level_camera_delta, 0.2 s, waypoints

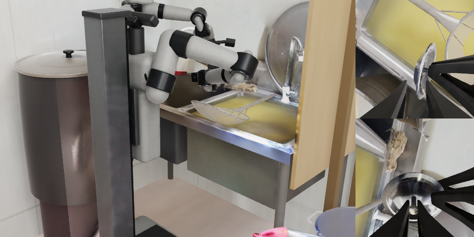R 193 514 1903, 34 17 92, -10 -97 22, 9. L 180 484 1929, 37 92 13, -19 21 -96, 22. Camera 954, 0 36 93, 100 0 0

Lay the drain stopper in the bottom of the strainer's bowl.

R500500500499500500491 L500499498499500501478
